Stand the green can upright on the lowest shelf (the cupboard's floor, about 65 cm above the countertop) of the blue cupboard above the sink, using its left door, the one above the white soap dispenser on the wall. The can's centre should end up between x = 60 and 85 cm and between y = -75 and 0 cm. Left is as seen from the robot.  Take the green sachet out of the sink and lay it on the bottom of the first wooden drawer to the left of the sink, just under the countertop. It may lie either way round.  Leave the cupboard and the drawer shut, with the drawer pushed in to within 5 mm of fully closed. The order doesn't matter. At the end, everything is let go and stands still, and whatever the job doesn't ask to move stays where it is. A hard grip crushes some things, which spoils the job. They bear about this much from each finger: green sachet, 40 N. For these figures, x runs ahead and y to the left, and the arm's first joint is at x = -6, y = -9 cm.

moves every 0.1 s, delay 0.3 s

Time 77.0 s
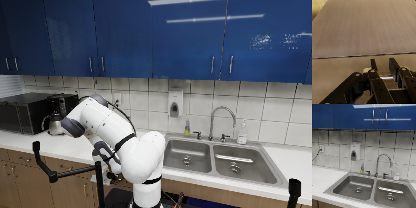C515 R423706497511592537404501528026e421555423

R497502521502498500500
R497502520502498500500
R497502521502498500500
R496496511502498500511
R494490502502498500511
R492480486502498500526
R490470470502498500518
R489465460502499501530
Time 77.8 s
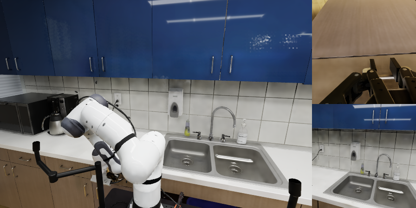C515 R423706497511592537404501528033e421555422

R489465454501500501521
R493475465500500501512
R497484479
R500491493
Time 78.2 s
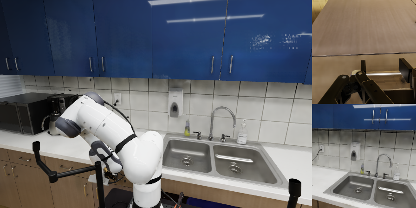C515 R421700491511591539403501526060e419551415

R501494501
R500496503
R498497502
R498498501
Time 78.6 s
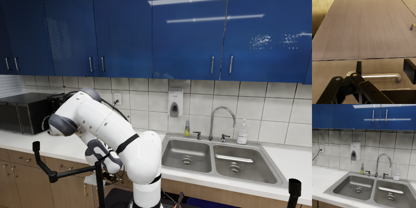C515 R420695483511592539403501525068e419546408

hold
hold
hold
hold
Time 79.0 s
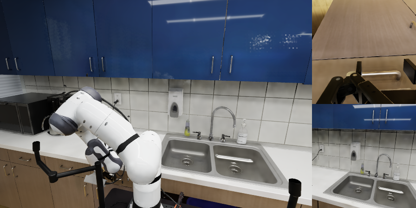C515 R420694484510591539404500527068e420545408

hold
hold
hold
hold
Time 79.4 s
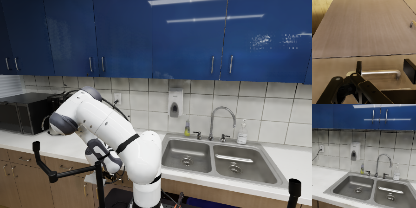C515 R420694484511591539403500526068e420545408

hold
hold
hold
hold
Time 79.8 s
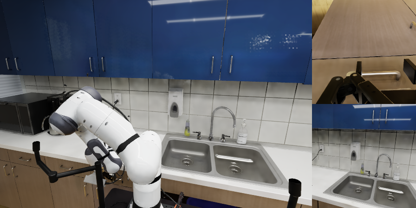C515 R419694484511591539403500526068e420545408

hold
hold
hold
hold
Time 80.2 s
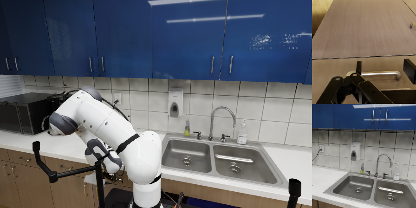C515 R419694484511591539403500526068e420545408

hold
hold
hold
hold
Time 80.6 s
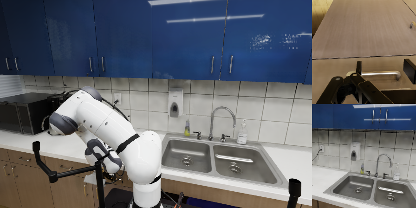C515 R419694484511591539403500526068e420545408

hold
hold
hold
hold
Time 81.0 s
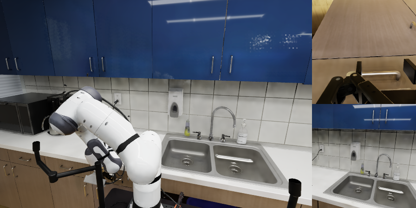C515 R419694484511591539403500526068e420545408

done
